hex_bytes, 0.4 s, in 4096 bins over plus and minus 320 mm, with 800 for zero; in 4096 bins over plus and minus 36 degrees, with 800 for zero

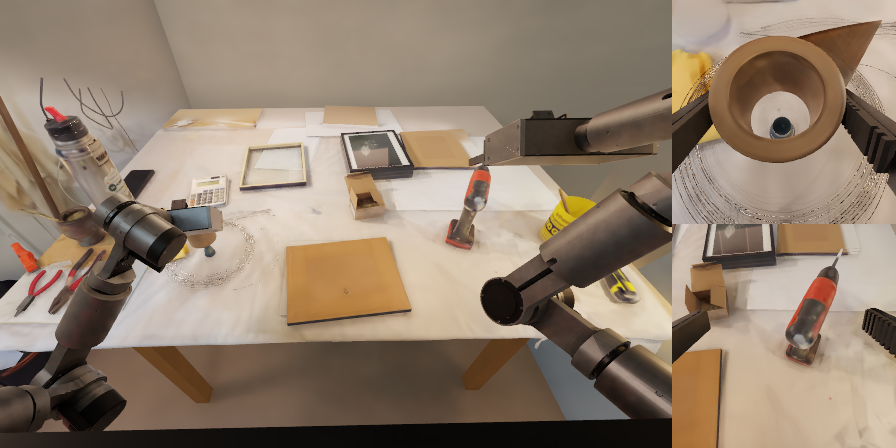R 287 273 441, -1 65 76, 100 0 2, 92. L -330 481 488, -12 75 65, 98 0 18, 63. Base. Head 0 45. Camera 573, -1 69 72, 100 1 0

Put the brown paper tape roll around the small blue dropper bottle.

8008008008008008000007E88078137F17FA810744800800800800800
